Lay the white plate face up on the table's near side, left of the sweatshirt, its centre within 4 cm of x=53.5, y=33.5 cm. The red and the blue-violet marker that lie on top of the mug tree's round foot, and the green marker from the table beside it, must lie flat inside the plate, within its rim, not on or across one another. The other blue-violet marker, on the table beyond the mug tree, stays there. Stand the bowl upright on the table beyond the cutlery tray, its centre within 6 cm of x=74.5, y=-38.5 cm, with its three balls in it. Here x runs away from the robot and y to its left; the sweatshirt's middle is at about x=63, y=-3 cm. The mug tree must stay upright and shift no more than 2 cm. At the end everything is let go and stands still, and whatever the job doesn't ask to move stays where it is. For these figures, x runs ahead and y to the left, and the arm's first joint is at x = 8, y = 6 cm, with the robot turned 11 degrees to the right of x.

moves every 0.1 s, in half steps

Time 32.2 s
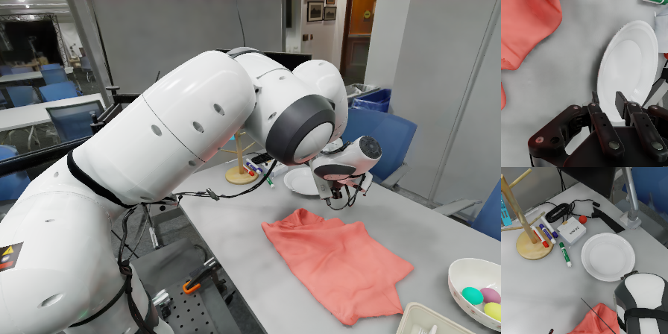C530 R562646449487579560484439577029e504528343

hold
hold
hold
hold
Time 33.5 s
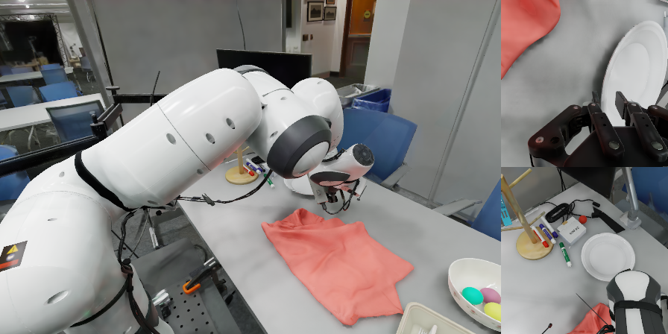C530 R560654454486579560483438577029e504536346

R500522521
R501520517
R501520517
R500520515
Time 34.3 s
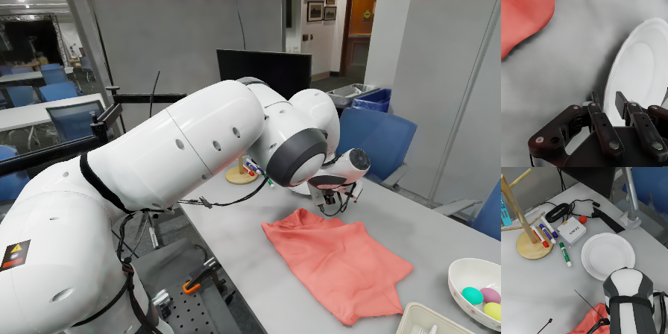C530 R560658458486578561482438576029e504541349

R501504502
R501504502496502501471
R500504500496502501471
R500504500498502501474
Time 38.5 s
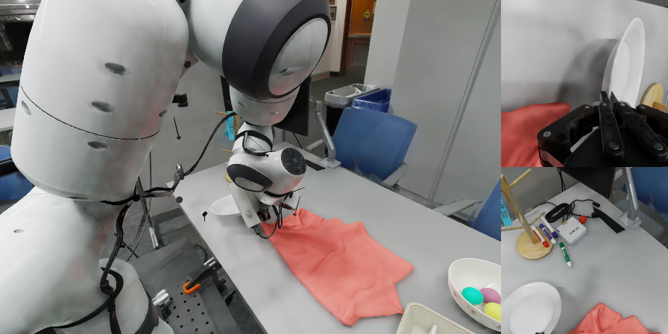C530 R489640413467580550461440570006e493497320

R466538490506492495495
R483542514509496498495
R498540529511498499494
R505542531511498499494
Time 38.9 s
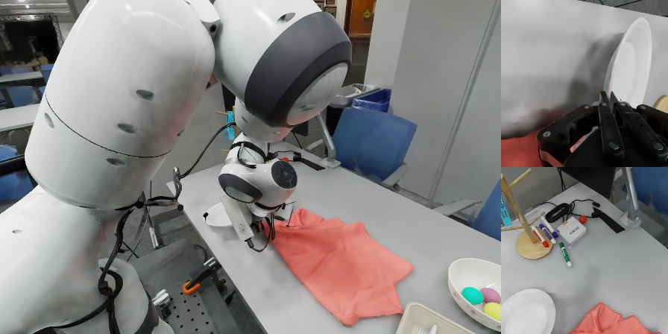C530 R484647409467581549459441570007e498502319

R509544532511498499493
R511546533509498498493
R513546533509498498493
R515546534507498498492
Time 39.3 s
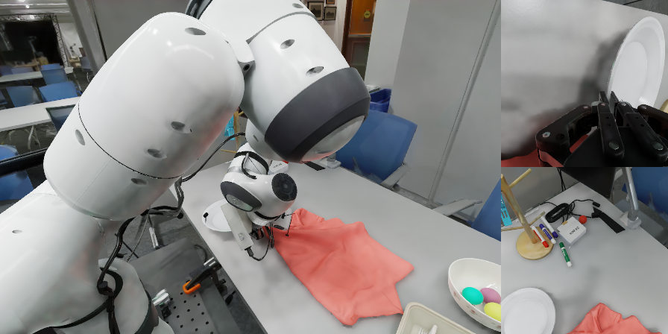C530 R483654409466580550459440569009e505512318

R515532534507498496492
R517522532506498495491
R518512531506498495491
R518506529504498495490
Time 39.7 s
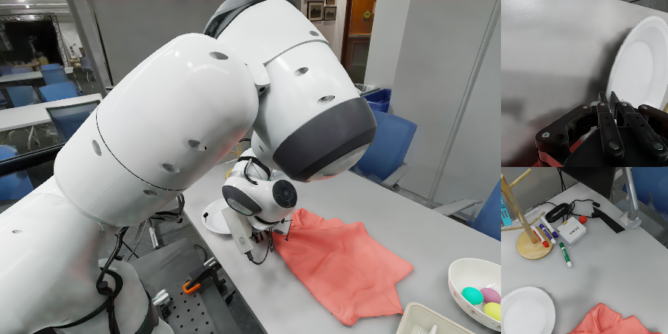C530 R483657410465579551460438568010e507516317

R521504527504498493490
R521502527504498493490
R521502527504498493490
R521502527504498493490
R521502527504498493490
R521502527504498493515
R521502527504498495515
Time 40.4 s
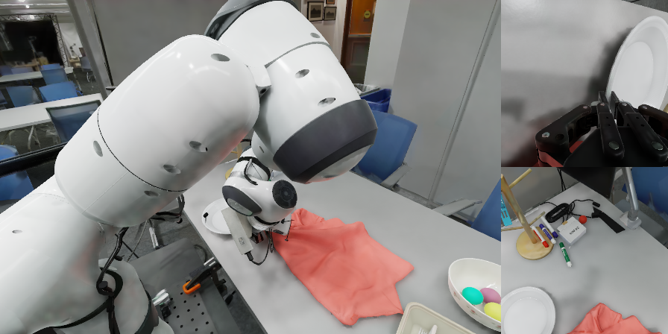C530 R483658410466579551460439568015e508517318

R521502527504498495515
R518496531506498495506
R518492531506498495500
R512492522
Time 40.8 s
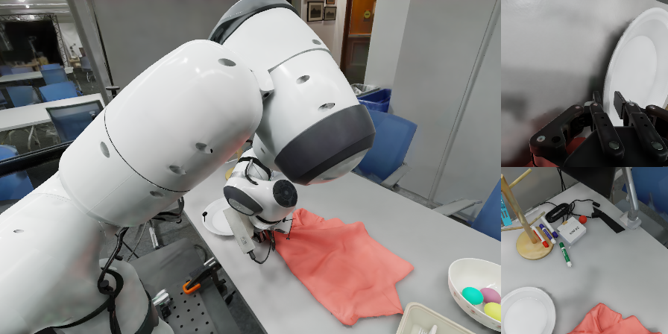C530 R485658412467579551459439568025e508518319

R507492512
R501494504
R498494501
R496494499
R496494499
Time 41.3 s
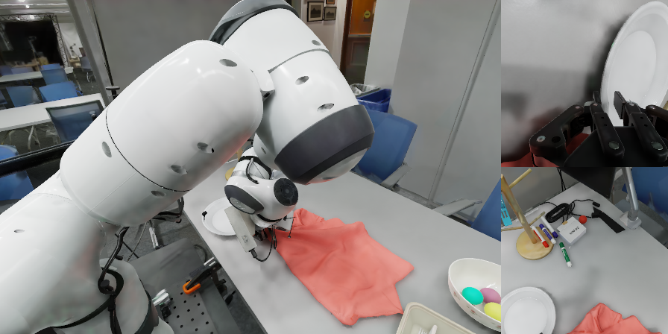C530 R486658413467579552458439567025e508518319

R496496499
R497496497
R497496497
R499498498
R499498496
R497498495
R497498497
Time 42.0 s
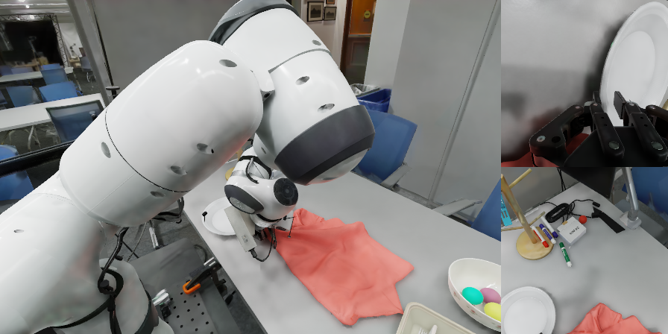C530 R486658413467579552458439567025e508518319

hold
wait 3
R508482488
R515464477
R531430482
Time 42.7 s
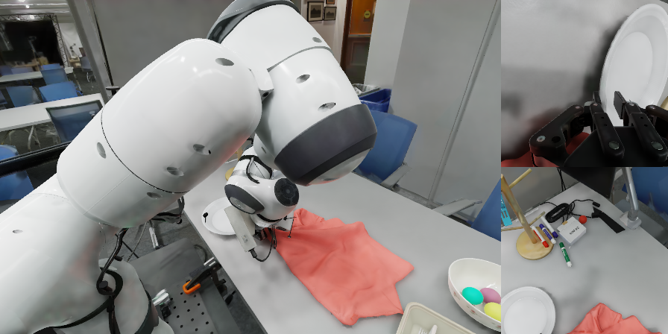C530 R486656413467578553459438566025e507516318

R545402489
R554398514493510504500
R554404537486522510500
R540434548482534518500
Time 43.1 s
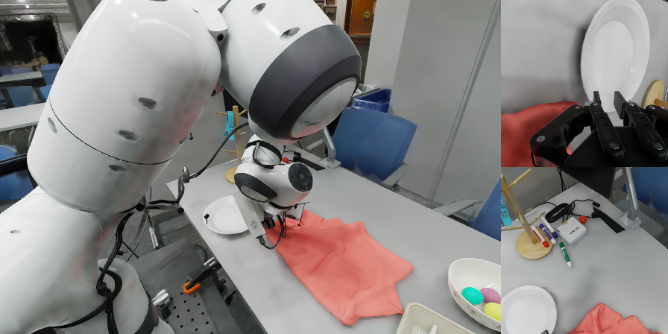C530 R493643415466577555465436568025e500504317

R533464556481540521500
R527488556480546525500
R526500558482548526500
R528504559483550528500
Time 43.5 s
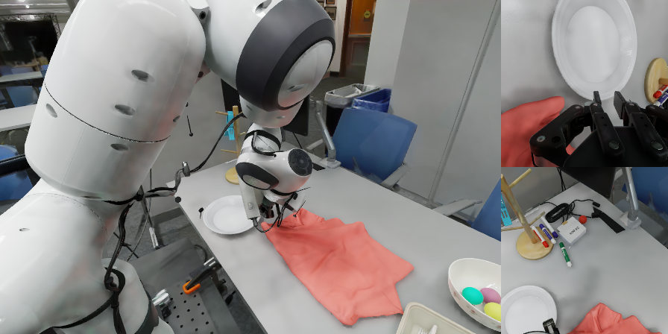C530 R496641422469578554486440578025e495500324

R529504561485552529500
R531504562485552529500
R529506563485552529500
R528508565485552529505
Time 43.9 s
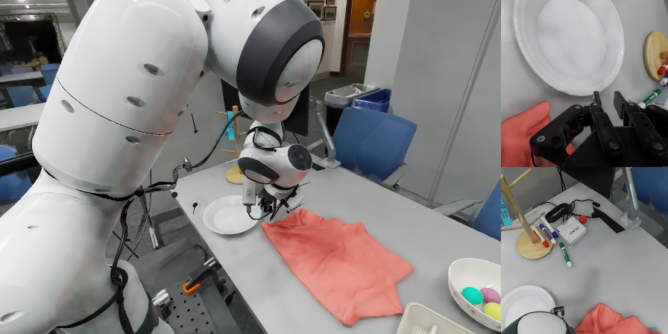C530 R499641429472578556512446583026e494501330

R526508564487552529505
R526508564487554529500
R526510564487554529500
R527512563485554529500
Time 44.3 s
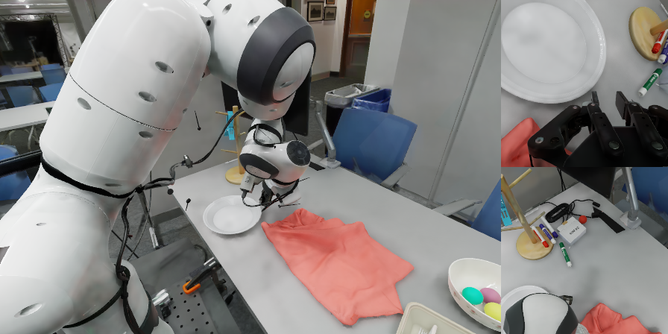C530 R502641436474578557538454580030e493503336

R526512564485554529500
R526512564485554529500
R525512564487554529500
R526512564487552529500
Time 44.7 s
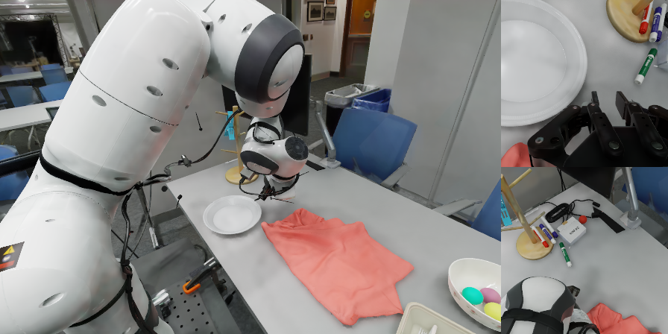C530 R505642444477579557562467571030e490505343

R526512564487552529500
R528512567487552529500
R525512570487552529500
R526514579487552529500
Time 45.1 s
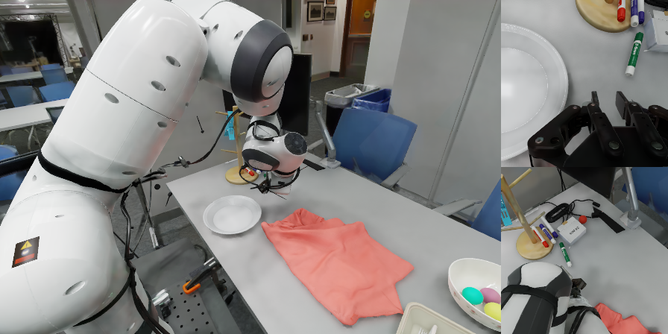C530 R508643451481580557581481555030e487507350

R526516585485552529500
R527520598486548527505
R528524609486546525505
R528528615490536520500
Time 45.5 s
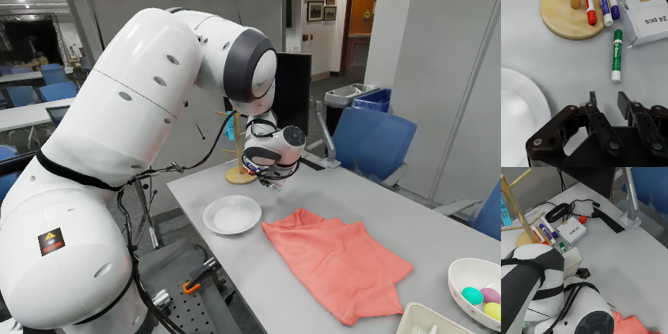C530 R511644463483582555593495536035e482512359

R527532619493526515500
R522532605497516510500
R521532590498510506500
R517524562499506504500
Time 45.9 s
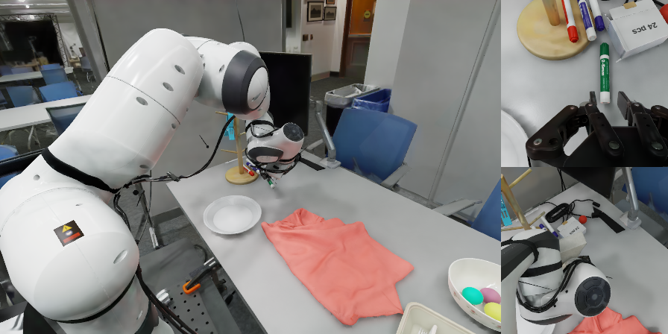C530 R513647476484582555596499530035e479520366

R513518541
R508510528
R504506520
R501504517
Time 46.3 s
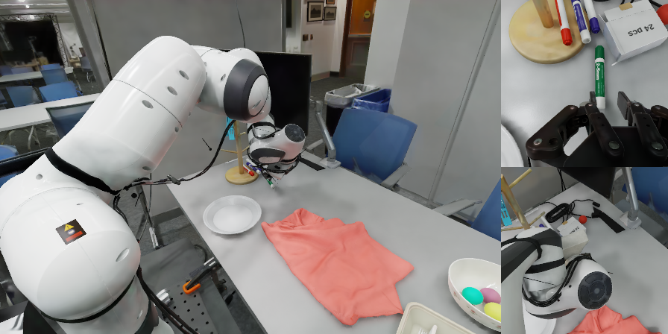C530 R514649478484582555596499529035e479523368

R500504515
R498504512
R497504510
R499504504
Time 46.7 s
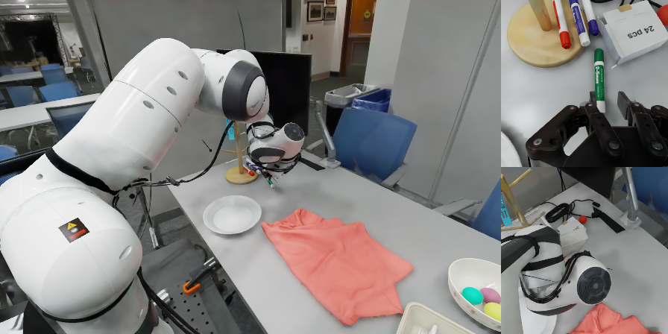C530 R514649480484582555596500528035e478524369

hold
hold
hold
hold
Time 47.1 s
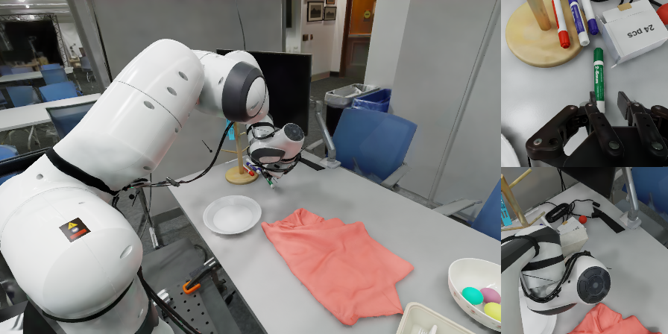C530 R514649480484582555596501528035e478525370

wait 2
R495514511
R489532522
R491532522
R490540526
R491538529
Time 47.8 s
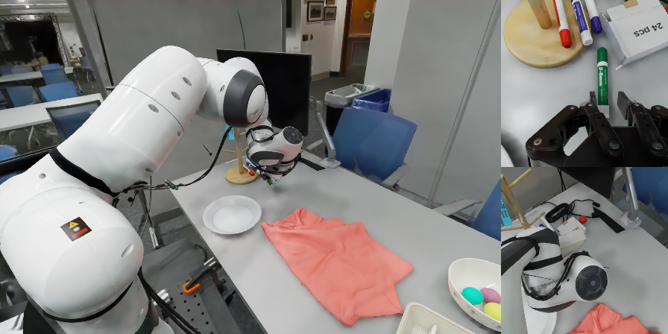C530 R512654482483582554596501529035e478528371

R495536530
R498532527
R500522521
R503520518
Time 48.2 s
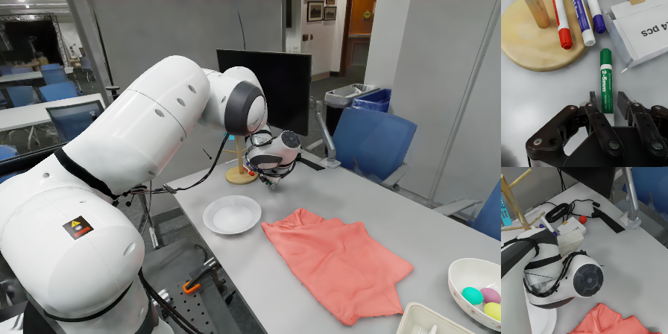C530 R511658485482582555596502529035e478533373

R504516516
R502518515
R502520515499504496500
R499520516
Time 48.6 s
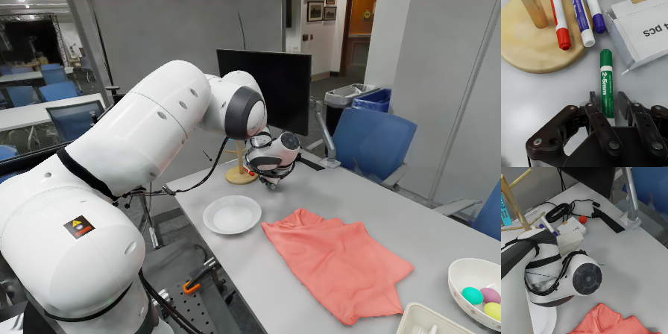C530 R511659486482582555596502529035e477535374

R500518515
R503512511
R506508508
R507508504
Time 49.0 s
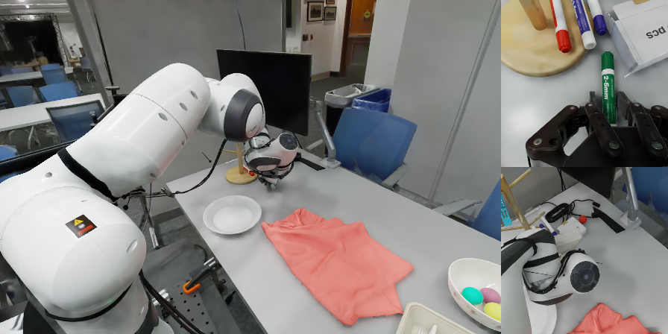C530 R510661488483582555596502528035e476537375

R508508502
R506508502501502498465
R504508499501502498465
R501508498500502500468
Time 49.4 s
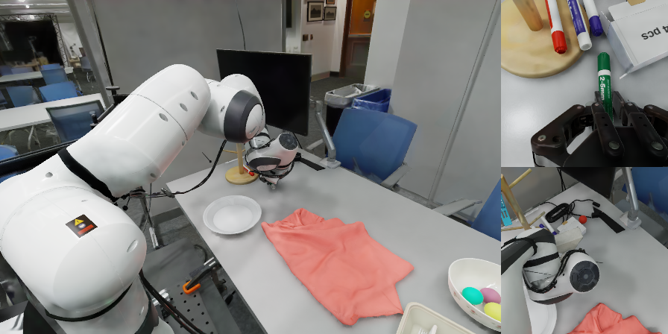C530 R511660488484582555596500527020e476537375

R497510497500500500478
R497510495500500500482
R497510495500500500482
R497510495500500500482
R497510495
R497510495
R497510495
R497510495
R497510495
R497510495
R497510495
R497510495
R497510495
R497510495
R497510495
R497510495
R501492482
R507474469
R504446445
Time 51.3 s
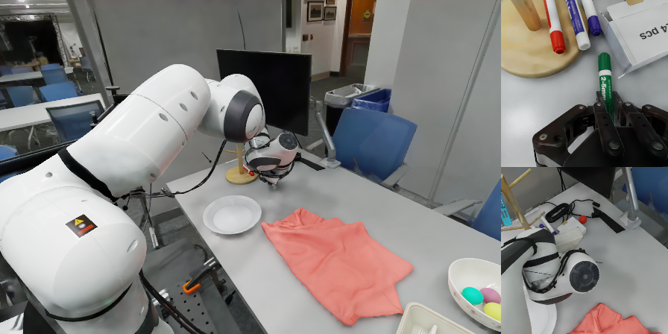C530 R512660488485582555596500526018e477536374

R499418420
R473402396499490502490
R447390379501480502490
R412408364503468503490
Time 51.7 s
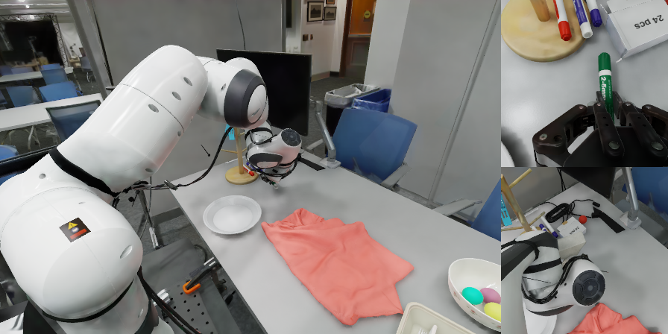C530 R512653478484583554596500529018e479526369

R387430355501458502490
R373452348501452502490
R366462349501448502490
R369466354503450503490
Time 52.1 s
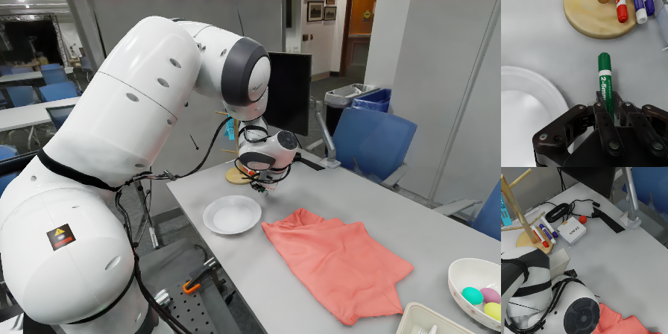C530 R497651459473583548588500548018e480513361

R376466358505452504490
R391474371505460504490
R402482381505466504490
R424488406505476504490
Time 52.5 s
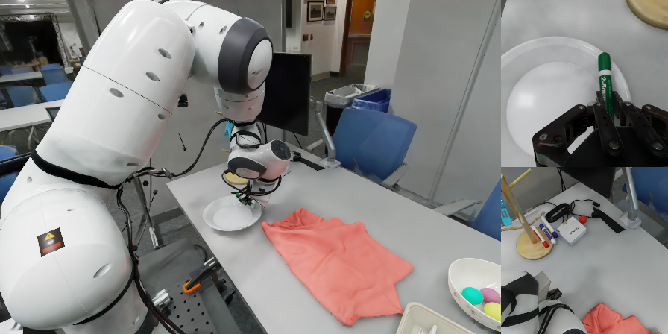C530 R483654443464584542578502563018e481507356

R441492426508484502490
R462484453508492502490
R479476473508494500490
R488470486507496498490
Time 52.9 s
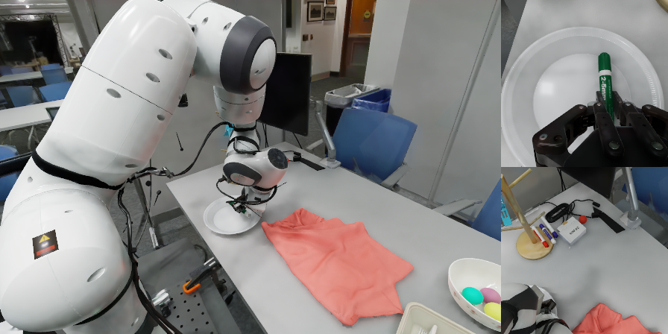C530 R479656436461583541576503565018e482506354

R490468491507496498490
R490468493507496498490
R490470491507496498490
R493472489507496498490
